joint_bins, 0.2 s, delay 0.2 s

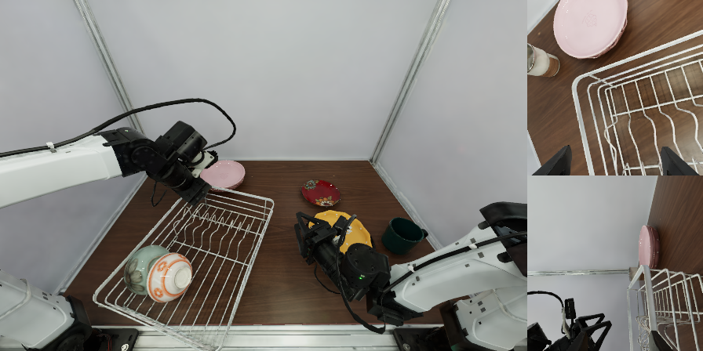R joints 71 94 22 71 43 92, 228 -91 163, 88 47 -1, -1 0 -100, 44. L joints -41 88 80 -54 -21 2, 321 205 200, 56 -1 -83, -51 -79 -34, 68. Camera -87 6 582, 77 0 -63, 0 -100 0

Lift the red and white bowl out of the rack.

128 128 128 128 128 128 120 114 119 119 123 127 133 187
